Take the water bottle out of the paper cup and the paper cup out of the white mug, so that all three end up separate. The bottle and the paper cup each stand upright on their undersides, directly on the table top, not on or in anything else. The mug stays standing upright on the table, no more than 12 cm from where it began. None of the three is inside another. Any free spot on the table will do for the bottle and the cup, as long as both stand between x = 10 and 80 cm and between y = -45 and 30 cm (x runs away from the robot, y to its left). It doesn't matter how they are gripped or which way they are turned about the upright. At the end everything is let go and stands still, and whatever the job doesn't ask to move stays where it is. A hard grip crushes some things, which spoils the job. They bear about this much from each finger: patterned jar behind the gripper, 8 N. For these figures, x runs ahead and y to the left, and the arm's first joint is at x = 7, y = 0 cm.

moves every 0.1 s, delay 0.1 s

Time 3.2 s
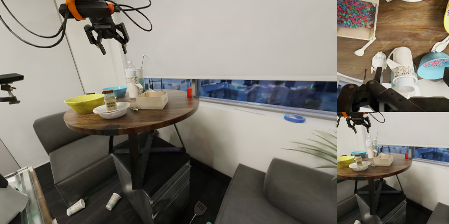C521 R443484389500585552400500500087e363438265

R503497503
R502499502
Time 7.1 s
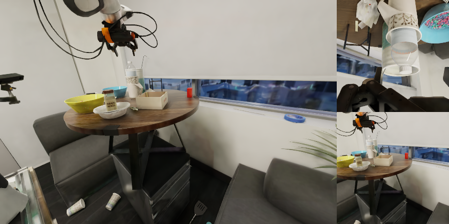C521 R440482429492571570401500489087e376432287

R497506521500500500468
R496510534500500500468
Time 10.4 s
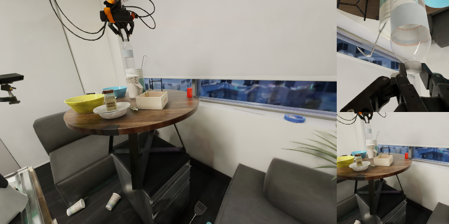C521 R437455449491568573401500487027e377432303

R474493474496500500490
R467503467496500500490
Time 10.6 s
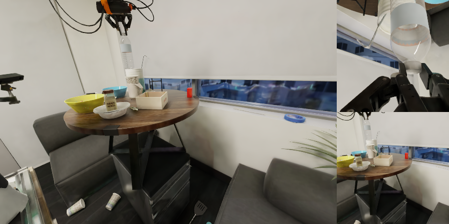C521 R435450447490568572401501486027e377432302

R462509460496499500490
R470511466497500500490
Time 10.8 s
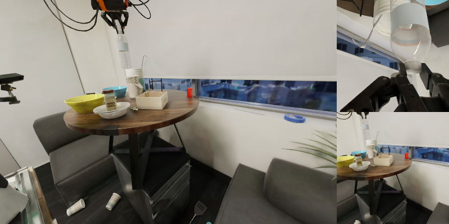C521 R431449444490569572401501486027e376432298

R471517465498500500490
R472524466498500500490
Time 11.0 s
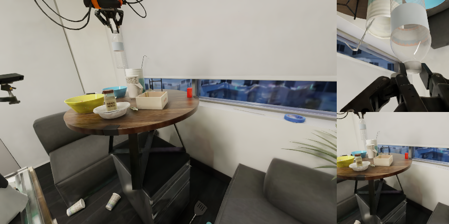C521 R426449439489570571401500484027e375432292

R471531465
R478526473
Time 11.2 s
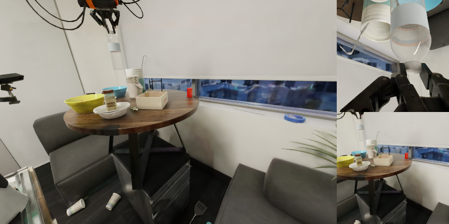C521 R423451435487570571402500483027e374432286

R481532477499501499490
R485539480
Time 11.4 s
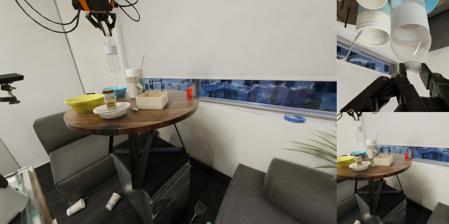C521 R419455431487570570402499482027e373433282

R486548481498500499490
R490540485
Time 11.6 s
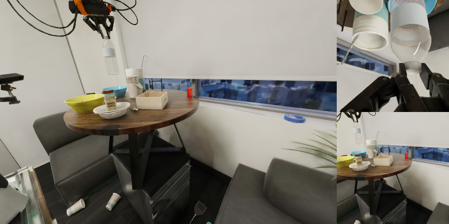C521 R417459429486570570402499482027e373434278

R491540486
R491541487
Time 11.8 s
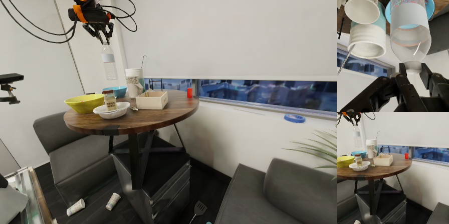C521 R416466428486571569402498481027e372434276

R490546487500499498490
R491537488
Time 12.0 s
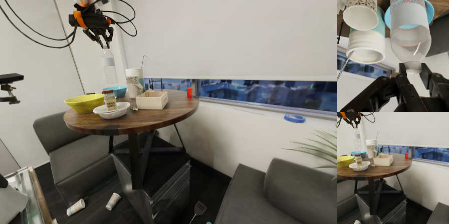C521 R415471426486571569402499481027e372435275

R491538489
R492537491
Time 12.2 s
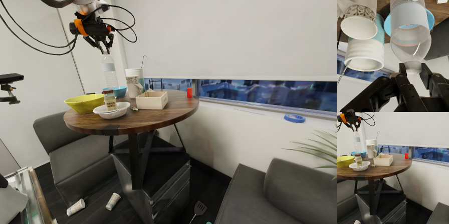C521 R414477425486572568402500481027e372435273

R492538492
R492534493
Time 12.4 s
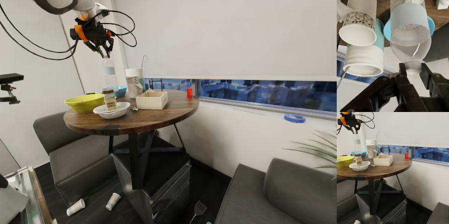C521 R414483424487572568402500481027e372435273

R493529495
R494523496
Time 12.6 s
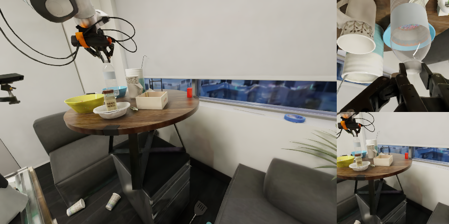C521 R413488424487572568402501481027e372435272

R494518497502499501490
R494515498502499501490
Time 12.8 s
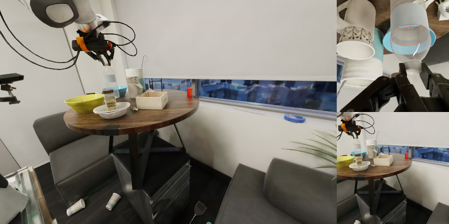C521 R413492423487572568402501481027e372435272

R494513499
R495510499
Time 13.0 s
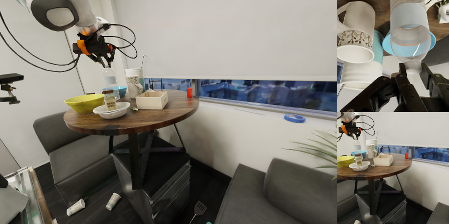C521 R413494423487572568402501481027e373435272

R495509499
R496509500
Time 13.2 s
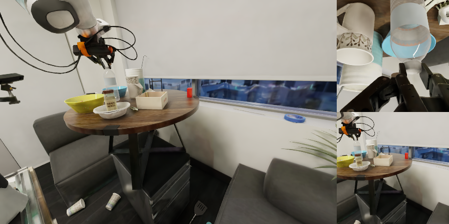C521 R413496423487572568402501481027e373435272

R496510500
R496509500
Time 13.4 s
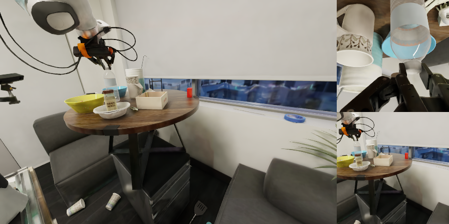C521 R413497423487572568402501481027e373435272

R496507500
R496504501
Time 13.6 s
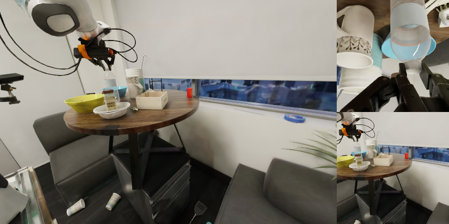C521 R413498423487572568402501481027e373435272

R496502501
R496501501
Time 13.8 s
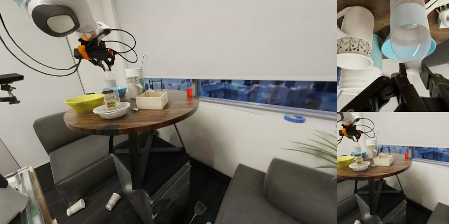C521 R413498423487572568402501481027e374435272

R497502501
R498501500
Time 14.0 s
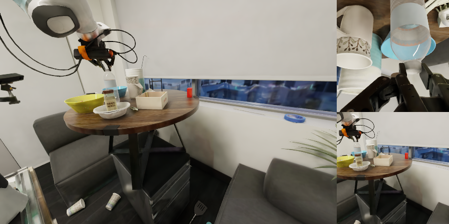C521 R412498423487571569402500481027e374436272

hold
hold
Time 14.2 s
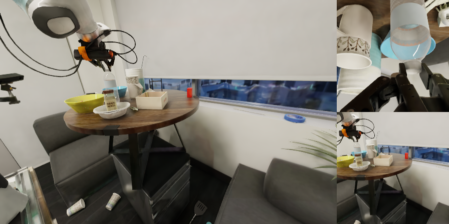C521 R412499423486571569402500480027e374436272

hold
R499500498
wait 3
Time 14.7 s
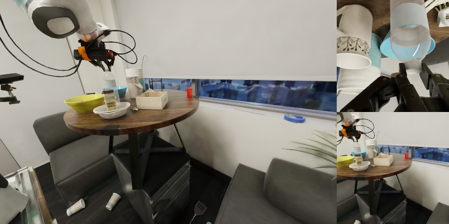C521 R412499423486571569402500480027e374436272

hold
hold
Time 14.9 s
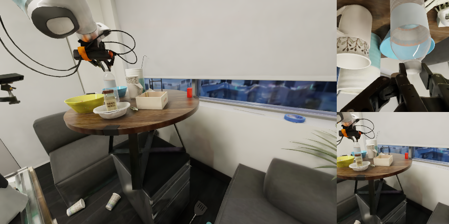C521 R412499423486571569402500480027e374436272

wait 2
R500500500500500500524
R500500500500500500524
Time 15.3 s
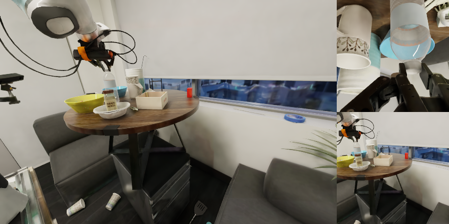C521 R412499423486571569402500480027e374436272

R500500500500500500524
R500500500500500500518
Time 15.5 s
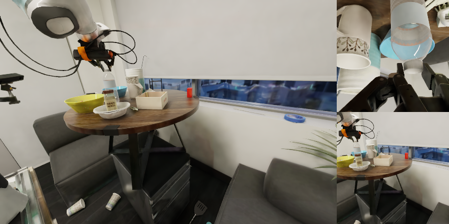C521 R412499423486571569402500480040e374436272

R501500500500500500505
hold
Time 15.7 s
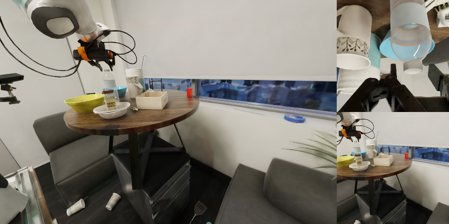C521 R412499423486571569402500480051e374436272

hold
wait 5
R502496490502499501536
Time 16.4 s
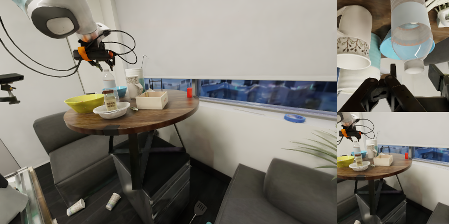C521 R412499423486571569402500480051e374436272

R504493479503498501536
R506489466505496502536
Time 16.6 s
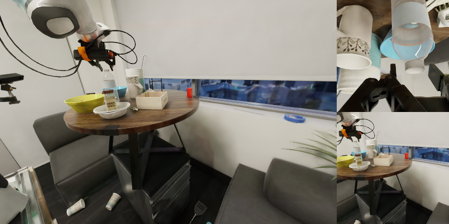C521 R412499423486571569402500480052e374436271

R506487455506495503522
R506486451506494503509
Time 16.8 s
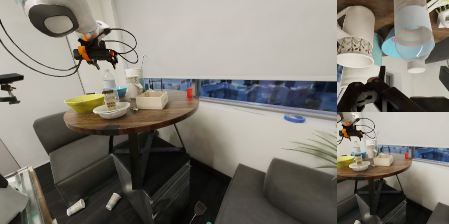C521 R414498420485569571402501479079e375437269

R514490460508494503500
R522496471509493503500
